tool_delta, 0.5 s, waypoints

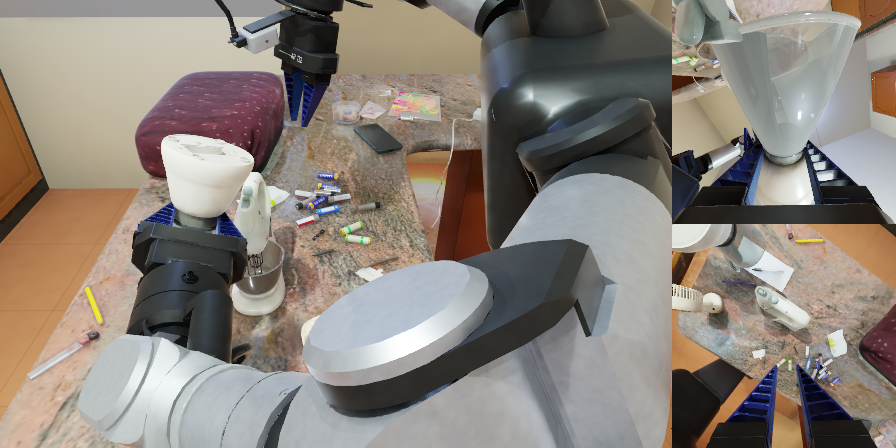R -59 307 708, -20 97 -15, -59 1 81, 29. L -175 344 503, -17 8 98, -94 -32 -14, 54. Camera 588, 0 59 81, 100 0 0

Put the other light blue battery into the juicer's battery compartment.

R410552586497487514501 L486494499516488489459
